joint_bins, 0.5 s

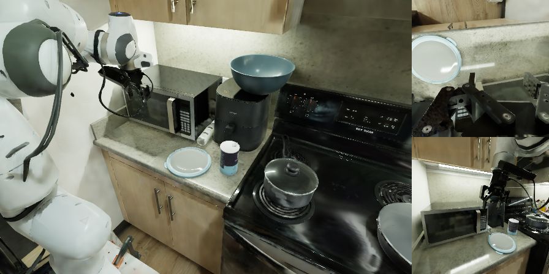R joints 5 -6 18 -118 6 124 27, 522 242 326, 14 11 -98, 9 99 13, 74. Camera -117 -436 771, 71 39 -58, 48 -88 0

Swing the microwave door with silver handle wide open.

130 167 127 173 99 125 131 196
